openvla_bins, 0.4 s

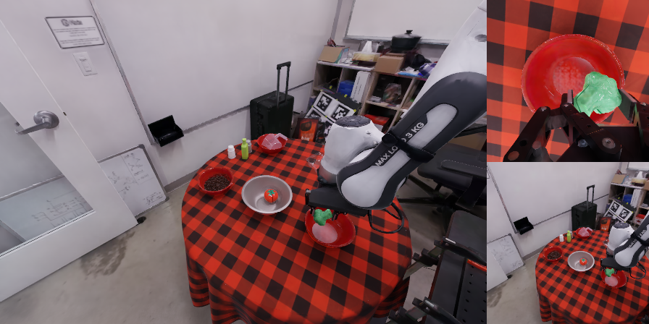R 263 175 632, 7 79 61, -93 -17 33, 56. Camera 644, -5 -78 -63

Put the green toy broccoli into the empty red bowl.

132 159 148 129 126 127 48
